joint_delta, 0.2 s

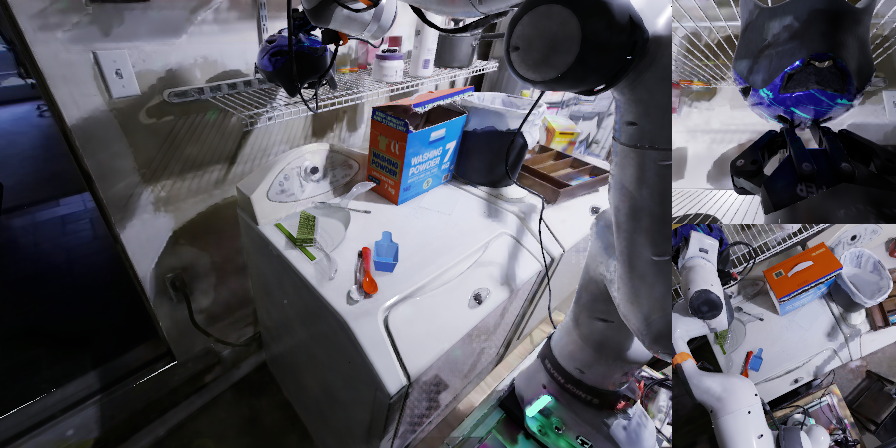R joints 35 19 -37 -87 26 162 -17, 837 32 476, 87 4 -48, -5 100 -1, 29. Camera -3 529 558, 65 -49 -58, -59 -81 1

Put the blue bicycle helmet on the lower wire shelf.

R481530511541512468500471
